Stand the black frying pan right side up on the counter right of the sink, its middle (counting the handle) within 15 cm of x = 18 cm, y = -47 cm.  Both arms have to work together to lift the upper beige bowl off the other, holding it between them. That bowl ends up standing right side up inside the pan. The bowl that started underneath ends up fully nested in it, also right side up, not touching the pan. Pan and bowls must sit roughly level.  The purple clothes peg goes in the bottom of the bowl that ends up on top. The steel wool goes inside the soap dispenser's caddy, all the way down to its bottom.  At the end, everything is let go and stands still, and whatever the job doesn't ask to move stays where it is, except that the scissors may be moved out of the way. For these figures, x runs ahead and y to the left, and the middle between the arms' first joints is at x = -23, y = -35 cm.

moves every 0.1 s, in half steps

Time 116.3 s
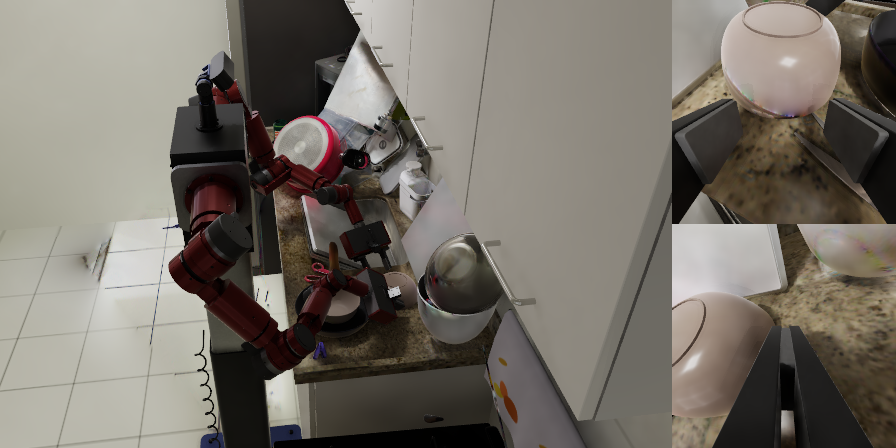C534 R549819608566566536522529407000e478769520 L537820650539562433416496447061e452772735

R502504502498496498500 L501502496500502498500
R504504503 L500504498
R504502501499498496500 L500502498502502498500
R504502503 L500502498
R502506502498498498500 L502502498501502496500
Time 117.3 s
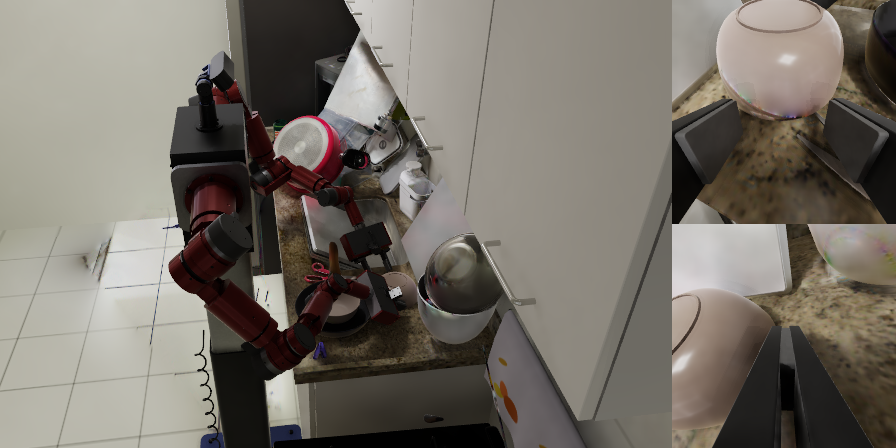C534 R551821609568563538528526407000e478770520 L537821649540563433414500449061e452772733

hold
hold
hold
R501500504498498498500 L503502496
R501500506497496493500 L505504495
R503500507497496493500 L505502493
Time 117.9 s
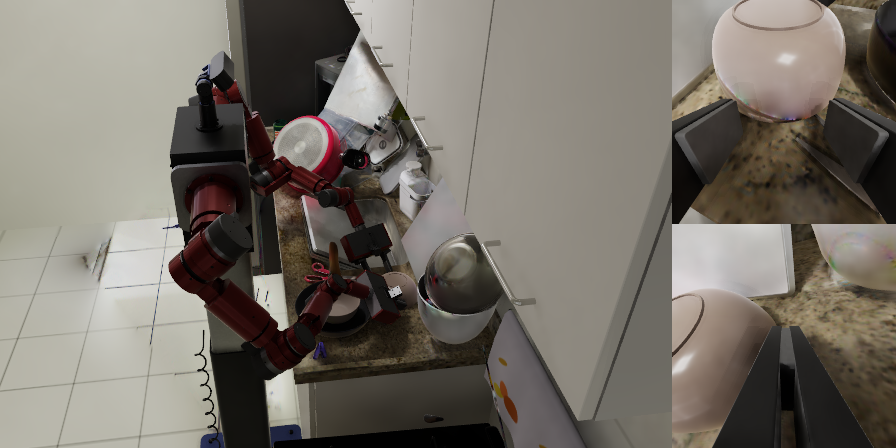C534 R551821610569562538530523408000e478770520 L537822648540563433414500449061e452772732

R501502506499496496500 L503500492
L503500494
R502500502 L503500494
R502500502498498498500 L503500494498502500500
R501498504497498495500 L503502494
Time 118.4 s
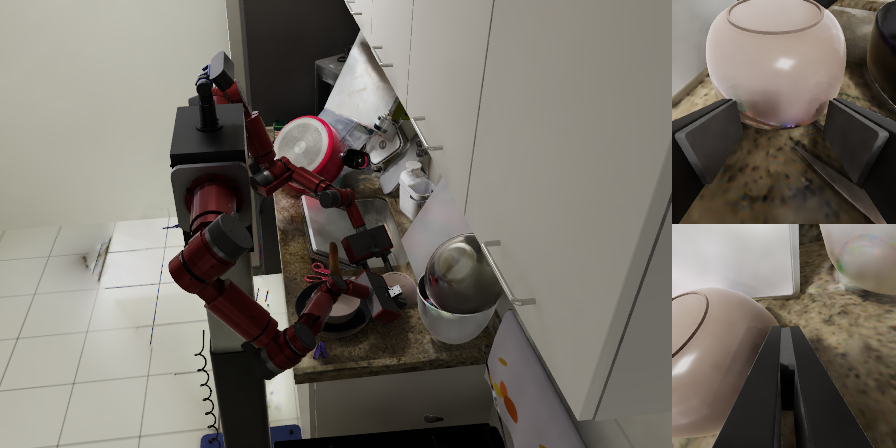C534 R552821611570560539533522408000e478770521 L538822647539562432414499450061e453771731

R501500504499498496500 L505502497
R501500504498496498500 L503500494
R502502502 L503500494
R504498503498498498500 L503500496
R501500504
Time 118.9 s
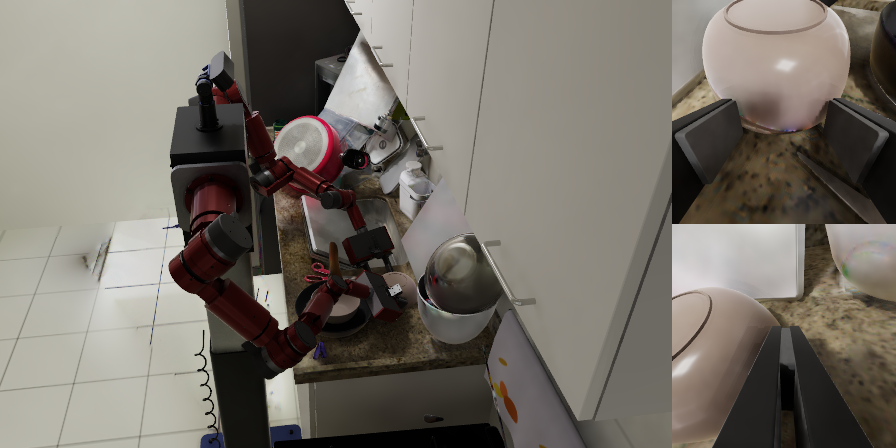C534 R552821612570559540535520408000e478770522 L539823646539562432414499450061e454771730

R499500504 L502500498
R499500506 L503500496
R499500504
R499500504
R499500506 L501498496
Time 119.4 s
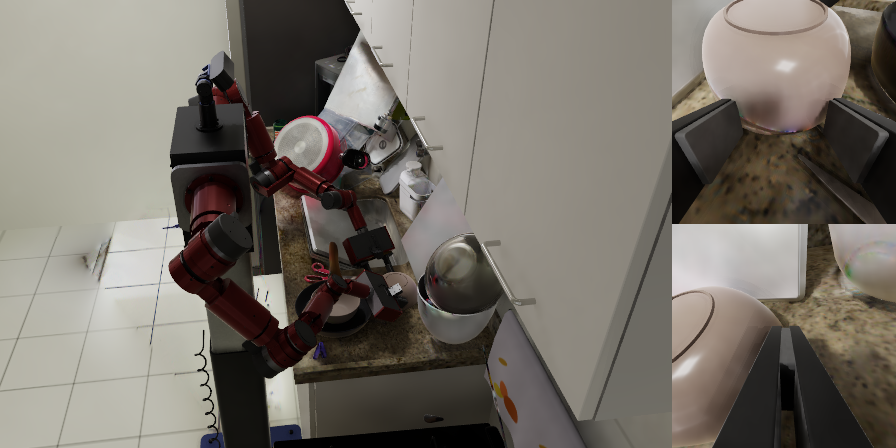C534 R553821613570559539535519408000e478770522 L539823646539562432414499449061e454771729

R497500506
R497500506 L501500496
R497500506 L503500496
R497500506 L501498496
R497500506 L499498496
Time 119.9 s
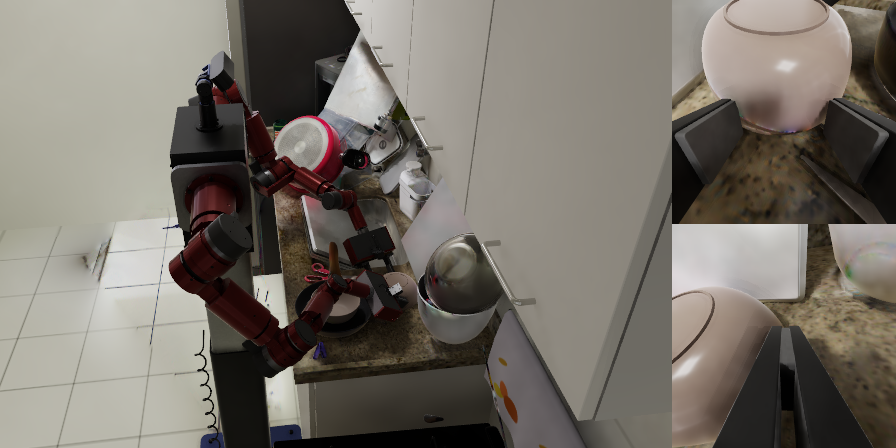C534 R553821613571559539535519408000e478770523 L540823646539562432414499449061e454770729

R497500506 L499498496
R497500506 L499498496
R495500505 L499498496
R495500503 L499498496
R497500504 L501498496
R497500506 L501498496
R495500505 L499498496
R495500505 L499498496
R497500504 L499498496
R497500504 L499498496
R495500505 L499498496
R493488505502502500500 L496486497
R489476504 L496476497498504500500
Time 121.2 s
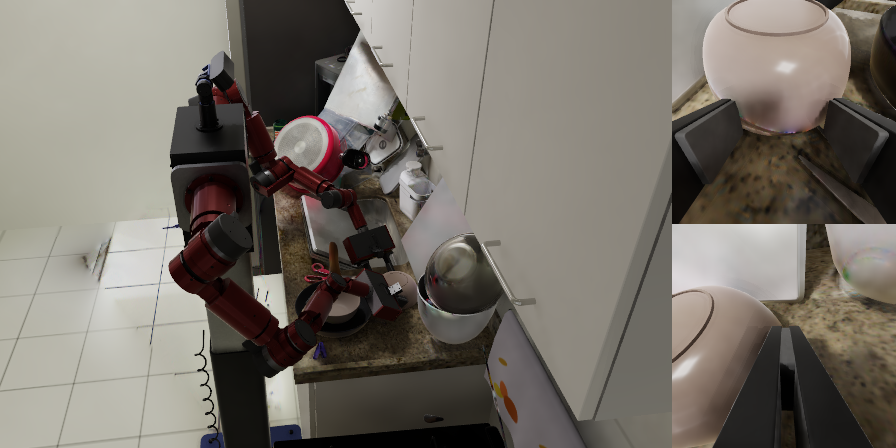C534 R552820613571559538534519408000e478770523 L539822646539562432414499449061e454770729

R489472506502502500500 L496472497
R489470506 L496470499498504498500
R491478507502500502500 L496480497
R491480507505502507500 L496480497494504501500
R491474505507504509500 L494472497487504504500
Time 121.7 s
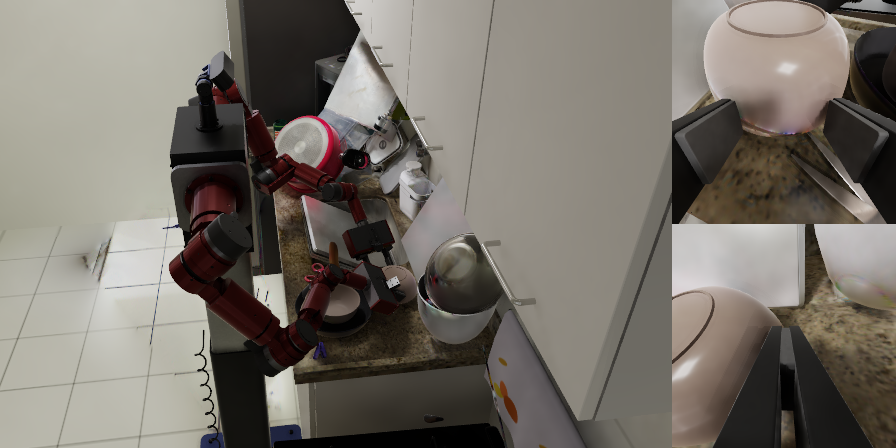C534 R550814613570561537530521407000e479769522 L538815646536560428412495452061e455770732

R489470506508502511500 L496468497488504502500
R493478507507500507500 L498480498492504501500
R493478505507502507500 L496480497490502502500
R487474504508504513500 L494474497485502504500
R487470504510504514500 L494470497483504504500
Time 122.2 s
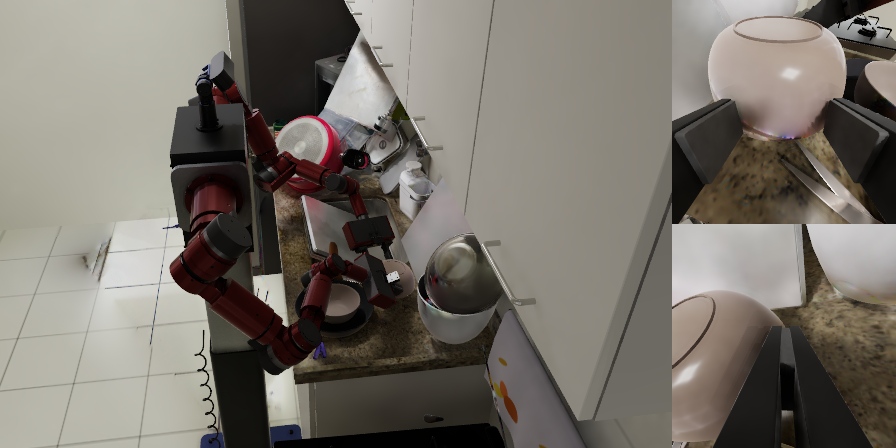C534 R548808613565566538525530408000e481767521 L537809646533552421412487455061e455769735

R489470506512504514500 L494470497483504506500
R491480505507502509500 L496480497490502502500
R489480504508502511500 L496480497487502504500
R485476504511504518500 L491474495480502509500
R485470504513506518500 L492470497478500509500
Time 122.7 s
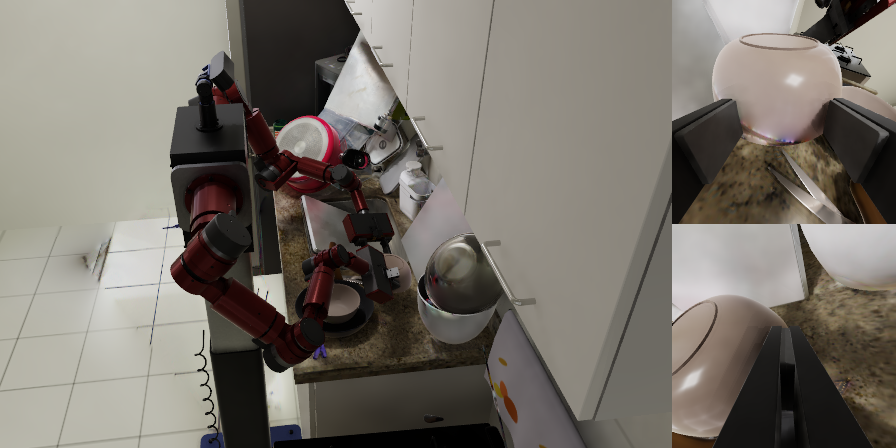C534 R545803612557571541516540410000e483765520 L536803646528541413412474459061e455769737

R491478505510504512500 L494480497487500506500
R489482504512504516500 L492482497485500508500
R484480502515508524500 L490474497478498513500
R488480502513506518500 L492478497482498511500
R486482502515506520500e496504499 L490478497482498513500
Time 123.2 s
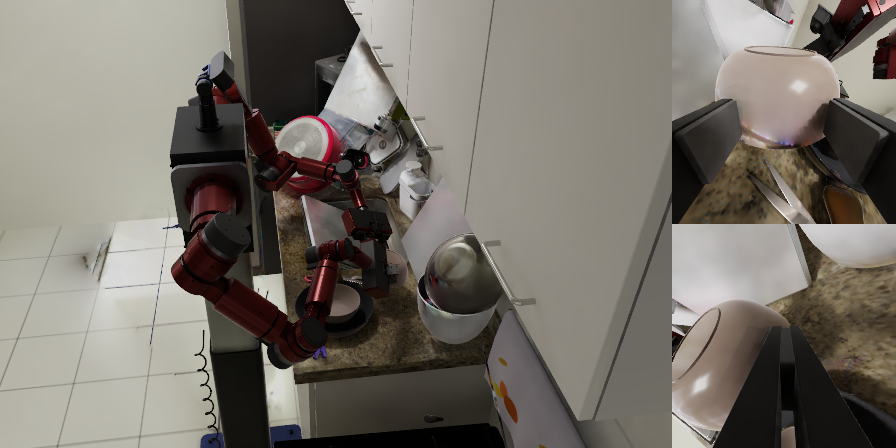C534 R542798612547575546503551414000e485764519 L534797646526530408416460463062e453770737

R480482499518510529500 L488476496477496521500
R480482501520510531500 L488478496478494523500
R482486501520510531500 L489480494482494524500
R482490499520510531500 L489482494486496526500
R484490498520510531500 L489484492490498527500
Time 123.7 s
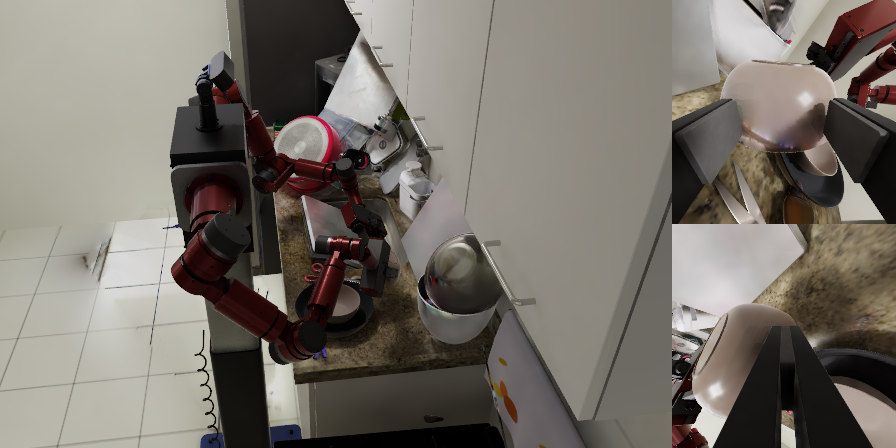C534 R537795611529577556478563425000e484764517 L531793646525521406431436467062e451772737

R490494499511506518500 L493488493494500513500
R490496499511506518500 L493490493496502514500
R486496498514510526500 L493490493496500524500
R492496499511508518500 L495490493497500518500
R490498499511506518500 L495492493498502516500
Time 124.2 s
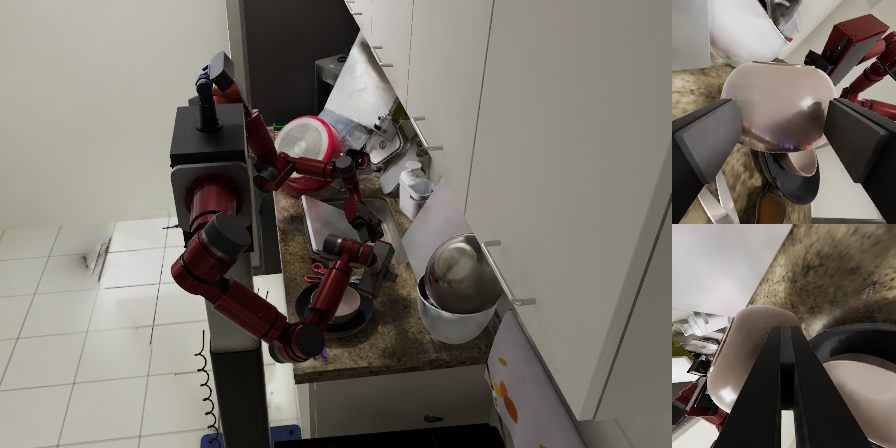C534 R534794610519575563461565434000e483765516 L529791645522522405443424469062e452771738

R486500498513508522500 L495492493499500520500
R490498499511508520500 L495490493499500518500
R490498499509506520500 L495492493498500516500
R492498499510506518500 L497494493498500516500
R492500499510506516500 L495494493498502516500
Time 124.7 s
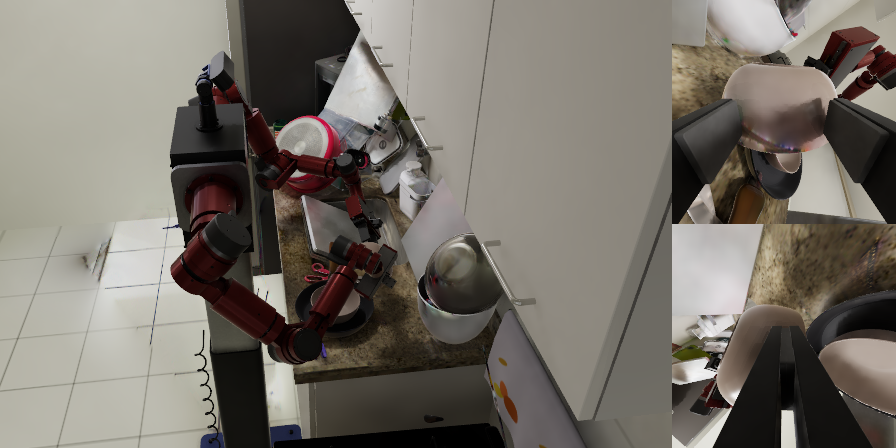C534 R532794610510572569446562444000e482766514 L528790644518525405457415470062e454770739

R492500499508506515500 L497494493498502514500
R494500499506506513500 L499494494498500512500
R494500499506506513500 L497494493499500510500
R492500501506504513500 L497494493499500510500
R494498501504504511500 L497496493499500510500
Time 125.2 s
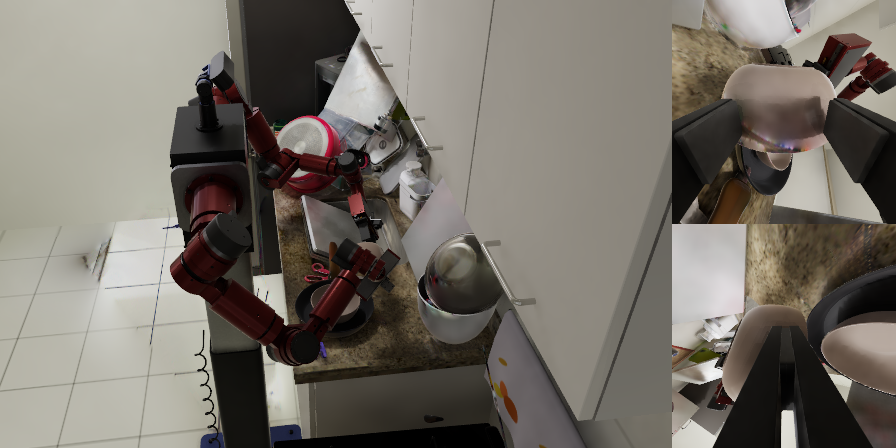C534 R531794609506569572436558450000e480767514 L528789643515526405466411470062e456768739

R494498501505504509500 L497496493499500510500
R494500501507504509500 L499494494499500510500
R494500499506504511500 L499494494499500510500
R494500499504504511500 L497494493499500508500
R494500501504504511500 L497496493499500508500
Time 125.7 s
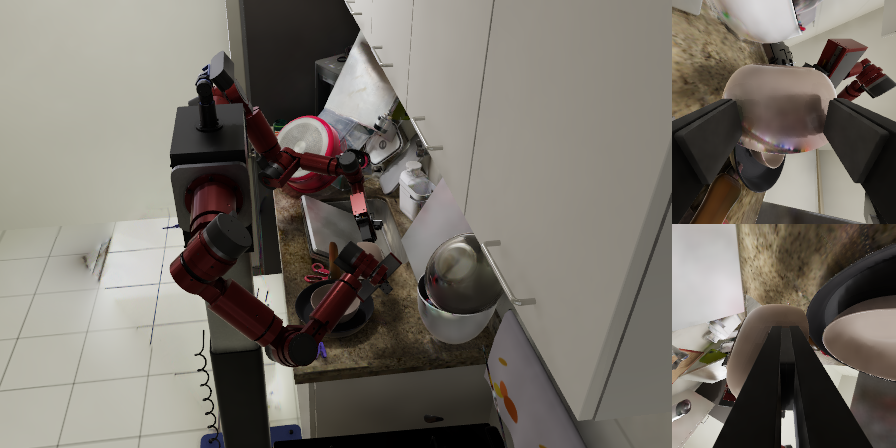C534 R530794608503566575429554455000e479768513 L527789643513527405474408471062e457767739

R494498501504504511500 L497496493499502510500
R494498499504504511500 L499494494499502510500
R494500499504504511500 L501494494499500510500
R494500501503504507500 L499494496499500506500
L499494496
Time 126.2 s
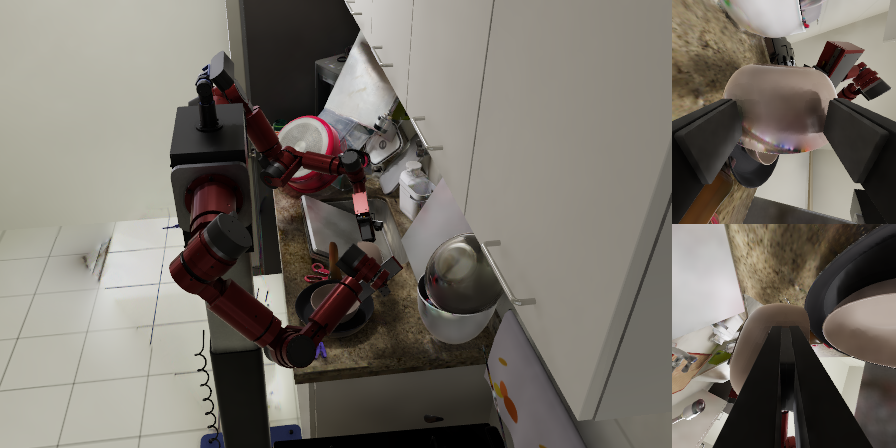C534 R528794608500563577423549460000e478769513 L527789642511527404481406471062e458766738

L499496496
L501496496
L501496496
L499496496
L499496496
L499496496
L499496496
L501496496
L501498496
L499496496
L499496496
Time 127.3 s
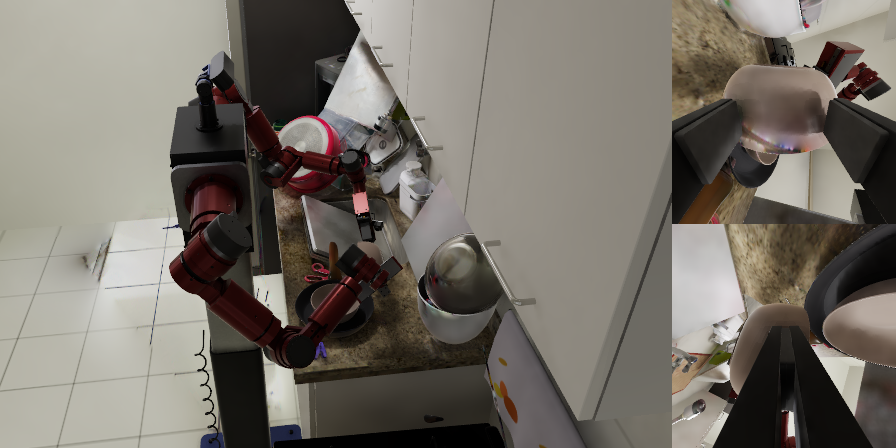C534 R528794608500563577423549460000e478769513 L527789642511528404481406471062e458766738

L498496498
L499496496
R492498499508506515500 L497496493500498514500
R486498498512514530500 L496494489498498528500
R486498496511516532500 L496492489498500528500
R486498496511516532500 L498492490498498528500
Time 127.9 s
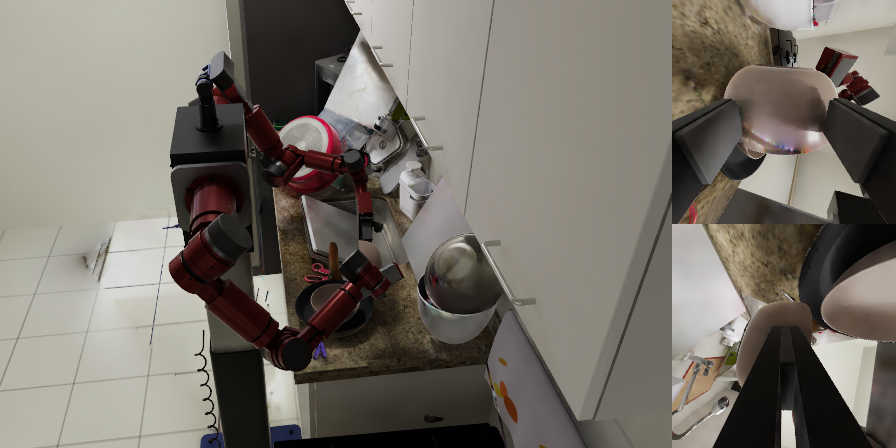C534 R526793607496557582411535472000e476771512 L526788641507529404500404471062e460764737

R487498494511518534500 L498492488500498528500
R487496494511518534500 L496492487500498528500
R487496494509518534500 L496490485498496528500
R487496492509518534500 L496492485498496528500
R487496492507518533500 L496494485500496526500
